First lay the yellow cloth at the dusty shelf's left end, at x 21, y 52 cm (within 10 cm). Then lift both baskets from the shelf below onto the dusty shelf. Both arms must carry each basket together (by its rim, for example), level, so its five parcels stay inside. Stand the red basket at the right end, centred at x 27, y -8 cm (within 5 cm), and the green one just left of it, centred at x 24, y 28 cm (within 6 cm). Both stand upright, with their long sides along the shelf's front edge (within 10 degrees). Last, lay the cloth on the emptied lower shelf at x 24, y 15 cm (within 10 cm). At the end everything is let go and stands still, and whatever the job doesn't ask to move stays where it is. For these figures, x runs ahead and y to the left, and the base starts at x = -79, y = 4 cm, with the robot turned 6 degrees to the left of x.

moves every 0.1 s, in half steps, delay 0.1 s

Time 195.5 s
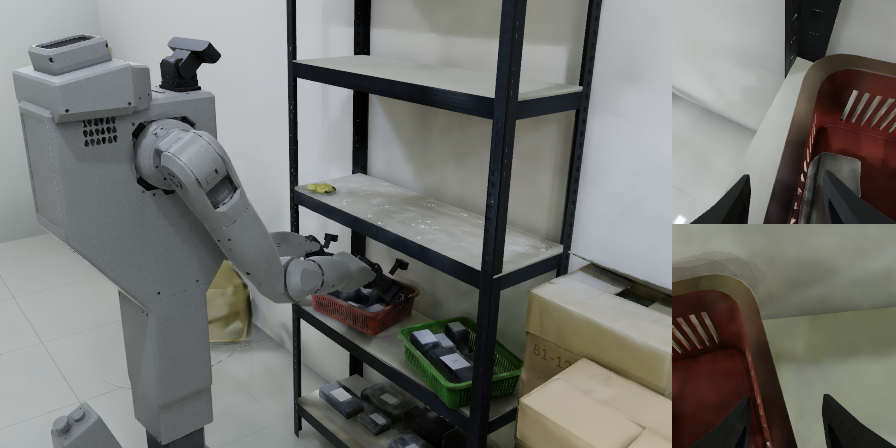C520 R560751753565566537549500413042e468681646 L501750811535567565588500452042e394687717 E500547

R499512507 L504512501
R499512507e512494505 L507510501
R501514508e513492506 L507510504
R505512504 L507512501
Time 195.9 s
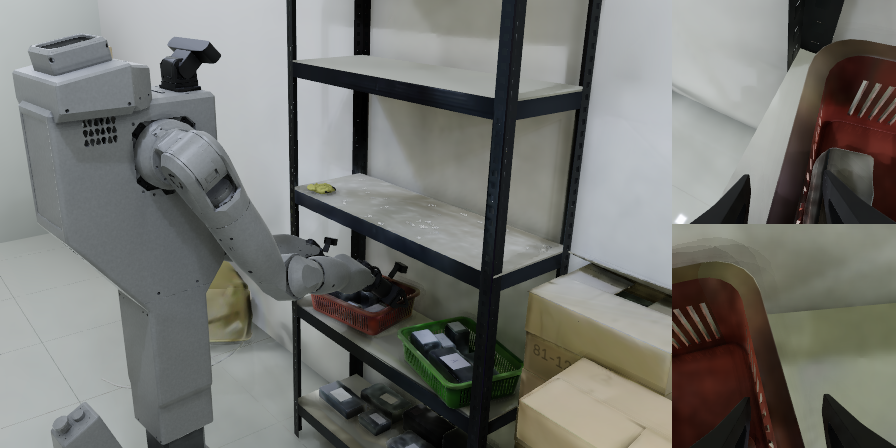C520 R559754754565566538550500414042e469680647 L502753811535568565588500452042e395686718 E500547

R507506501500500500460 L504508501500502500460
R502502504502500501460 L504502501500502500460
R498502506503498503472 L508500497500502497471
R497504500500504500474 L504500495498496499473
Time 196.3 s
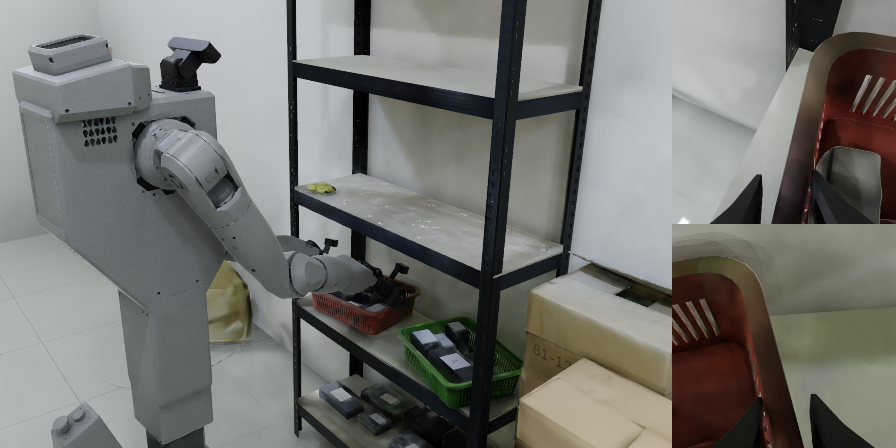C520 R561754754564566539552499415027e470679648 L502754812536567564586501450028e396686718 E500547

R497502500500504500474 L504500495498496499473
R497502500502504501474 L504500495498496499473
R497502500 L504500495
L504500495
L504502495
L504502495
L504500495
L504500495
L504502495
L502502494
L504500495
L502502494
L501502496
L501502496
L501504496
R497484500 L500488494
R497466500 L500468494
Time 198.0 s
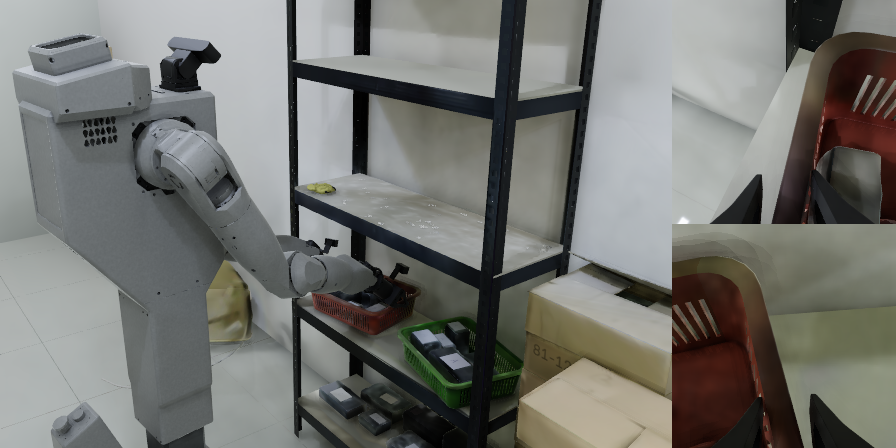C520 R561754754564567538551499414027e470680646 L502754812536568564587501450028e395687718 E500547

R495454485 L496454480
R493448475 L495446469
R489454455 L492452451
R482466442 L486464440
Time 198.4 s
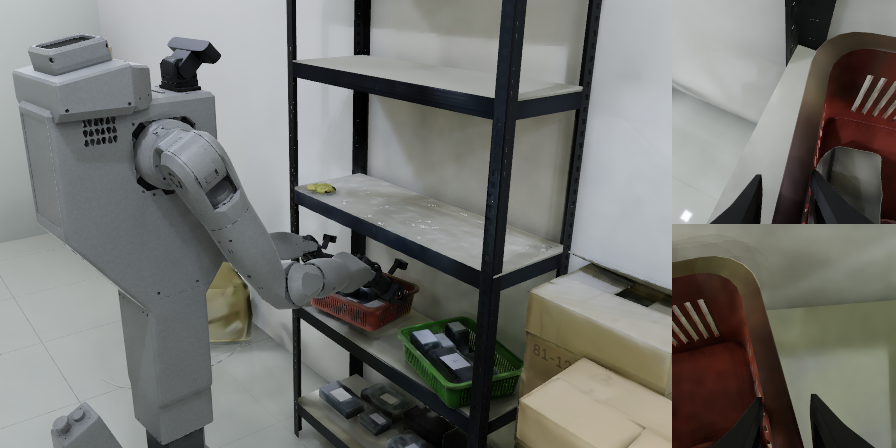C520 R558746748564567537551499414028e468685637 L499746806535569564587502450028e389690714 E500547

R473472437 L479472436503500497490
R466476438503502497490 L473474437
R461470444 L471470445501502498490
R461464447501502496490 L471462451
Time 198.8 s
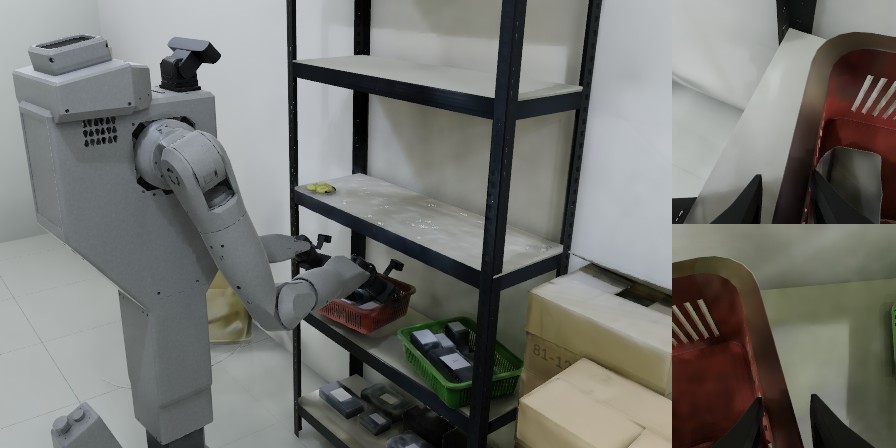C520 R552743734564568536549500413028e463692623 L494743793536569563586502449028e381695705 E500547

R464460450 L471458454503502497490e460520452
R463462451504502495490 L470460452e462518446
R460464449e440524453 L468462448
R458464447501502496490e435522456 L465464448503502497490
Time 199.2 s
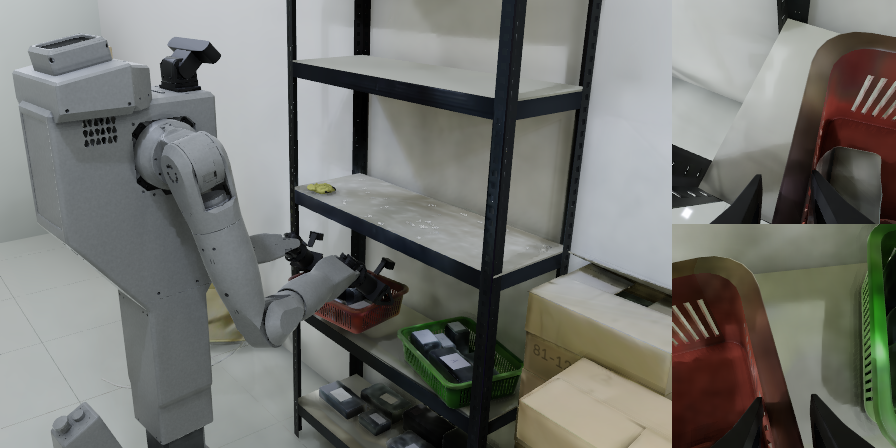C520 R545737724565568535548500412028e455696611 L487737784537569562585501448028e372698697 E500547

R450464454 L463462451
R452466455 L456462456
R454462455 L457460455e460510446
R454460455501500496490e434512463 L459460453e462508443
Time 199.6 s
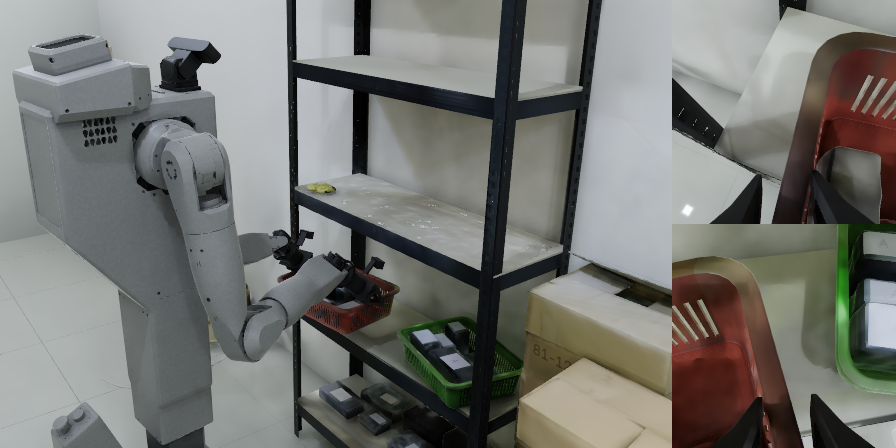C520 R535731713565568534546500411028e444699603 L479732774538569561585501447028e363699689 E500547

R453462454e427510468 L457462452
R446464458 L456462453504500498490
R448466457503502497490 L453460456
R450462457 L456458456
